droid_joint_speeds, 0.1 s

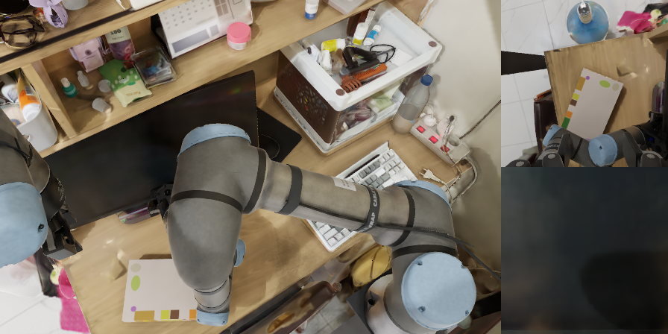R joints -36 -159 -110 32 44 47, 614 -25 40, 81 -13 -58, -15 -99 1, 50. L joints -89 -78 -107 -90 91 -81, 384 179 493, -7 1 -100, 99 -16 -7, 52. Camera 36 52 1127, 42 -26 -87, -53 -85 0

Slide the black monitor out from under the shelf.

[0.09, 0.01, -0.14, 0.05, -0.05, 0.11, 0.89, 0.00, 0.00, 0.00, 0.00, 0.00, 0.00, 0.41]
